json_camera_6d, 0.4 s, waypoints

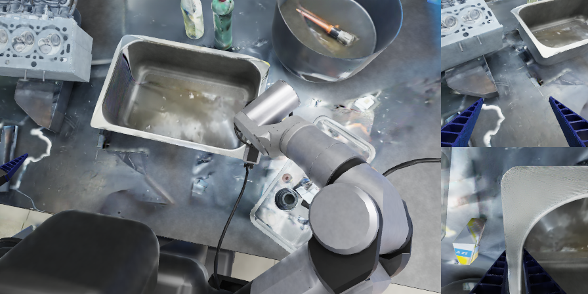R 100 -56 792, 5 11 99, -98 -20 7, 22. L -558 -4 688, 43 -55 71, 85 51 -12, 103. Camera 874, -2 -24 -97
{"right": {"position": [0.100, -0.056, 0.792], "rotation": [-0.205, 0.974, -0.097, -0.978, -0.199, 0.070], "gripper": 0.022}, "left": {"position": [-0.558, -0.004, 0.688], "rotation": [0.298, -0.661, -0.689, 0.850, 0.512, -0.124], "gripper": 0.103}}

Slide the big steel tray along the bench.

{"right": {"position": [0.103, -0.070, 0.795], "rotation": [-0.178, 0.979, -0.096, -0.983, -0.173, 0.057], "gripper": 0.000}, "left": {"position": [-0.558, -0.004, 0.688], "rotation": [0.298, -0.661, -0.689, 0.850, 0.512, -0.124], "gripper": 0.103}}
